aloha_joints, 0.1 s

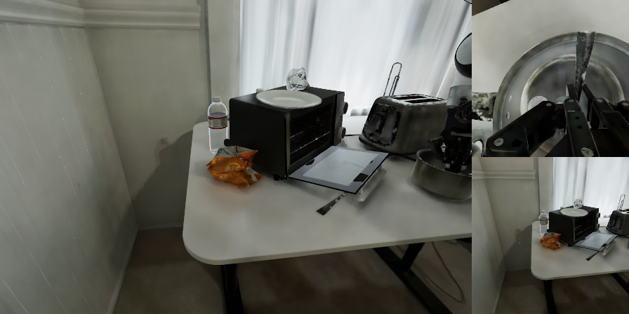R joints -3 15 3 -138 10 138 18, 417 24 55, -28 13 -95, 43 90 0, 7. Camera 18 666 366, 87 -16 -46, -18 -98 1
[-0.052, 0.268, 0.048, -2.411, 0.166, 2.414, 0.311, 0.08]

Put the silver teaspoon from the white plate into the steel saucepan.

[-0.052, 0.261, 0.047, -2.414, 0.166, 2.411, 0.311, 0.31]
